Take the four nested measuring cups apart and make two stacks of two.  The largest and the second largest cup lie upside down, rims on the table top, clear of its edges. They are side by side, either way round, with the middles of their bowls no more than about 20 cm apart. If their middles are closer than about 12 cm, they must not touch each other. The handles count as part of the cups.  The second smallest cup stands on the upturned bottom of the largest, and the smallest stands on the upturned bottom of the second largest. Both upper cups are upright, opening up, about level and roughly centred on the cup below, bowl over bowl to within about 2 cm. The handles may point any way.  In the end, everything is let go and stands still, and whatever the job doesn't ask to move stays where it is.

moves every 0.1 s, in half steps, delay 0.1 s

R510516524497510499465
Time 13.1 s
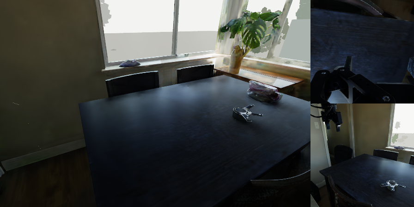C527 R584502335480598505419486443088e657435228

R521532546496520500465
R530548568493530499468
R531544565495526498478
R533546571495528498489
R533546575495532498500
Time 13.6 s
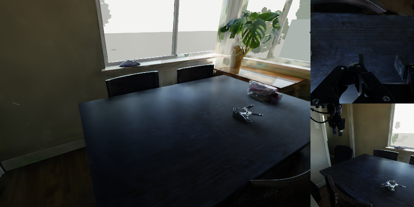C527 R587509342480598503413484454053e653432233

R536548583494536496500
R530538568496530495500
R529538572496530495500
R532536578496532495500
R536540587494534496500
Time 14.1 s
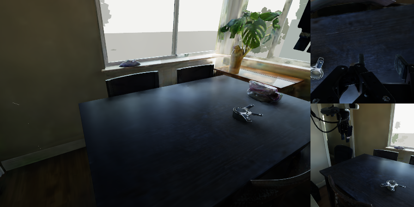C527 R592518353482598503406483471053e647426242

R531532576495528498500
R532536578494528496500
R531538582494532496500
R534542588494536496500
R527534576495528498500
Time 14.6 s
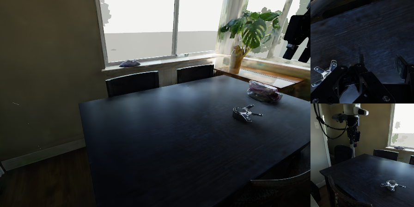C527 R598526365483599502402484489053e641423254

R527538577493530499500
R527540582493532499500
R530544589494536500500
R524536574496530500500
R525538578494530500500
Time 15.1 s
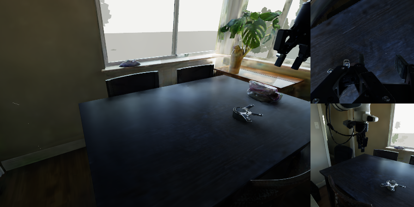C527 R604534376485599501401485506053e635421267

R524540581494532500500
R528544590494536500500
R525538576496530500500
R525542578494530500500
R524546581494532500500
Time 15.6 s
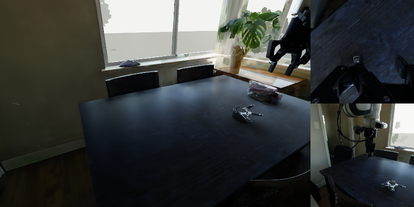C527 R609542387486599500404486523053e631423282

R529548587494534500500
R525540576496528500500
R525546578496528500500
R524550581496532500500
R527554586496534500500
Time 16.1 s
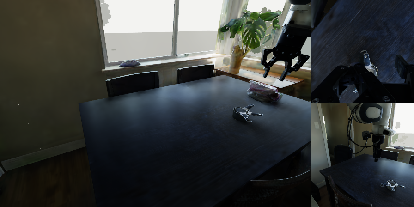C527 R614550398486599498409488540053e627427296

R523544573496528500500
R524550574496528500500
R525552578496530500500
R528558584496532500500
R523548573496526500500
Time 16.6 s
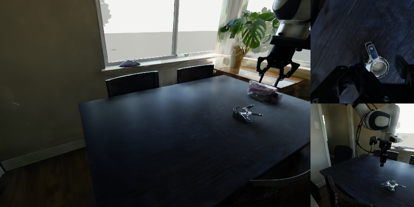C527 R619560409487599497417491554053e624433308

R523554573496526500500
R524558574496528500500
R525564578494532502500
R521552567496526502500
R522556569494526502500
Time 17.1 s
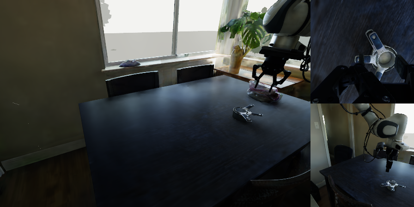C527 R623571419487599496426493566053e622442321

R522558569494528500500
R522562575494530500500
R519550562494524502500
R519554563493524503500
R521558567493526503500
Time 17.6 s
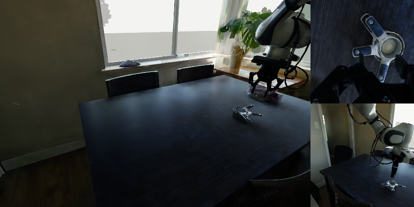C527 R627582428488599496435495576053e622454331

R523560573493528503500
R519552563494524502500
R517548558494522502500
R513542553494520502500
R511534549494520502500
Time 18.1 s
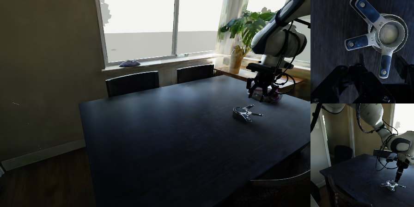C527 R631592437488599494446498584053e624465339

R510528546494518502500
R508522540495514504500
R507518534497512503500
R506514530497512503500
R504512526497512503500
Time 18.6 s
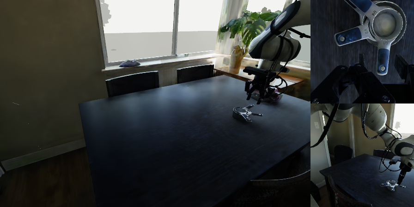C527 R633597441487599494451500587053e625473342

R504512524497510503500
R504512524497510503500
R504508520497510503500
R502504516497508503500
R501500513497506503500
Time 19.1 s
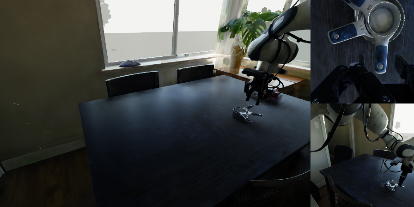C527 R634600444487599493454500589053e625477344

R500496511497506503500
R500494511499506503500
R501494508499506503500
R501496508
R502498504
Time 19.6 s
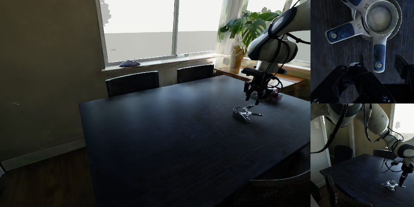C527 R634599445486599493456500590053e626479344

hold
hold
hold
hold
hold
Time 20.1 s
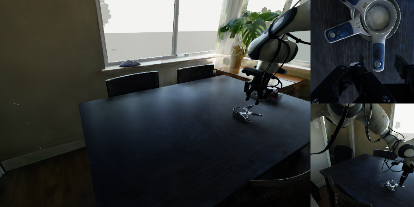C527 R634599445486599493457500590053e626480345

hold
R498516501
R496528502
R496538502500498500500
R495540504
R496536506
R495530509
R496524510
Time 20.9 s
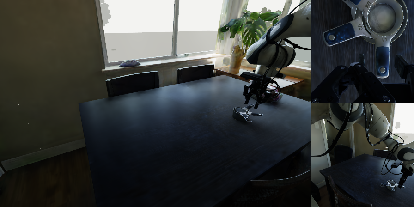C527 R634606444486599491456502590053e626484346

R496522512
R496522512
R496520512
R498514512
R498510512
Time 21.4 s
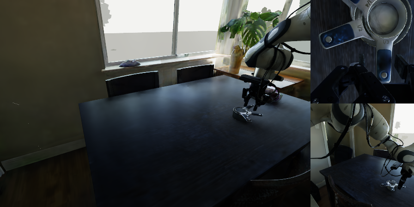C527 R633609444486599490456503590053e626486346

R498506512505498502500
R498504512505498502500
R500502511
R500504511
R501504508
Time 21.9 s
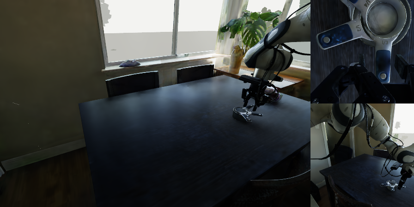C527 R633609445486599491456502590053e626487346

R502504506
hold
hold
hold
hold
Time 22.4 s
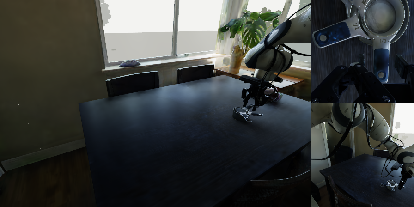C527 R633610445485599493456500590053e627487346

hold
R499500498499500498460
R499500498499500498460
R499500498499500498460
R499500498499500498461
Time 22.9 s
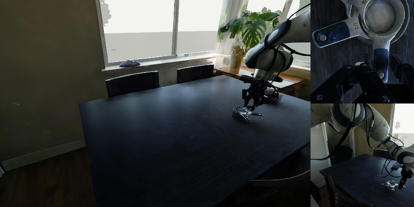C527 R633610446485599493455500589029e627487346

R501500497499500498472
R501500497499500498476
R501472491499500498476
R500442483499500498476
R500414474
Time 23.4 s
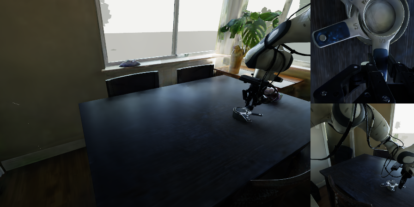C527 R633609446485599493455500589024e627485346

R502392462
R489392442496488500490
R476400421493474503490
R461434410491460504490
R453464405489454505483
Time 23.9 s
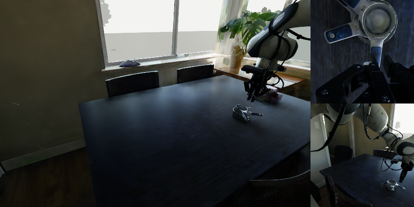C527 R630593443486599493446498584007e625475343

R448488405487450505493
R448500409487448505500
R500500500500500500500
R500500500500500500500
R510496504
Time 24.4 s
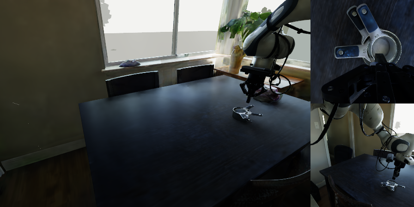C527 R623594436487598488431500572000e622469340

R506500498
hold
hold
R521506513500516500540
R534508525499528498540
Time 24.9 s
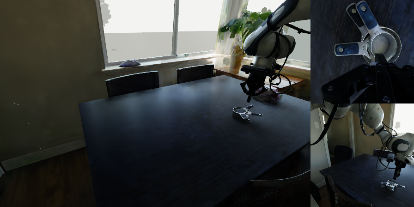C527 R624594437487598488431500573003e623470341

R539510532499534498540
R535516533500532500540
R525520529500530500530
R517522526498526501520
R512520523498524501511
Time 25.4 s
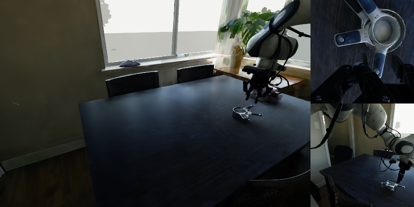C527 R631596441487599490444501583052e625474343

R508516520499520503500
R509512518499518503500
R509510516499518503500
R511510515499518503500
R507508512499516503500
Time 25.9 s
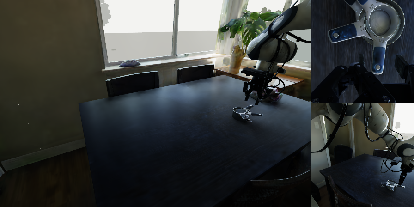C527 R633599444487599492450500587053e626478344

R504504509499514503500
R500502506498510501500
R498498505498510501500
R497498503499508503500
R498498501499508503500
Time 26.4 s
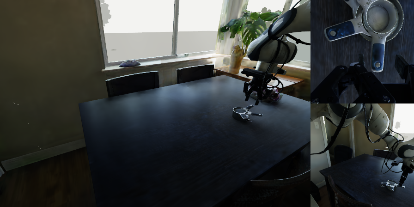C527 R634600445487599493453500588053e626480345

R498498501498506501500
hold
hold
hold
hold
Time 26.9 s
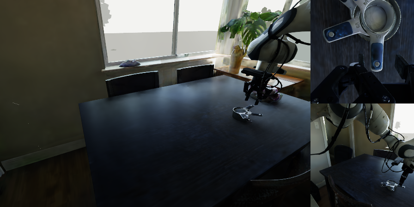C527 R634600445486599492456500590053e626480345

R498518496
R500530496
R501540497
R502540499
R502534504
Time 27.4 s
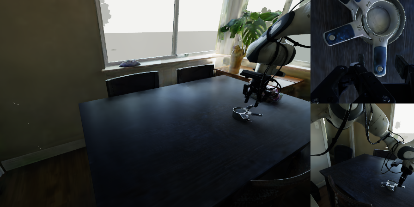C527 R633604443486599490456502590053e626482345

R501528508
R500522511
R501520513506498500500
R500520511507498501500
R500520511505498502500
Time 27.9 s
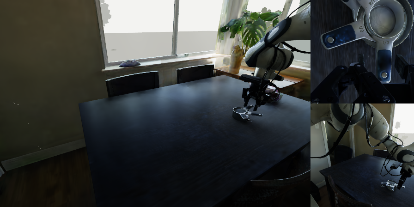C527 R633608443486599490456503590053e626485346

R500514511505498502500
R500508511505498502500
R500504511505498502500
R502502510505498502500
R502502510505498502500
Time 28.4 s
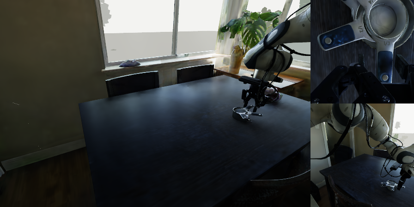C527 R633610443486599490456503590053e626487346

R501502508505498502500
R502502506
hold
hold
hold
